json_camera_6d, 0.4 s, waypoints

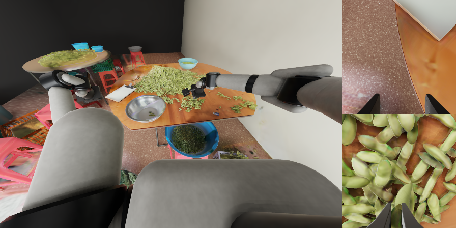R 174 -119 703, -5 42 91, -26 -88 39, 8. L -430 -93 561, -21 10 97, 94 -25 23, 37. Base. Camera 468, 0 -70 -72
{"right": {"position": [0.174, -0.119, 0.703], "rotation": [-0.964, 0.218, -0.152, -0.261, -0.882, 0.393], "gripper": 0.008}, "left": {"position": [-0.430, -0.093, 0.561], "rotation": [-0.264, -0.963, 0.045, 0.941, -0.247, 0.233], "gripper": 0.037}, "base": [0.000, 0.000, 0.000]}

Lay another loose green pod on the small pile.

{"right": {"position": [0.168, -0.111, 0.708], "rotation": [-0.961, 0.223, -0.164, -0.271, -0.877, 0.397], "gripper": 0.016}, "left": {"position": [-0.430, -0.093, 0.561], "rotation": [-0.263, -0.964, 0.044, 0.941, -0.246, 0.230], "gripper": 0.037}, "base": [0.000, 0.000, 0.000]}
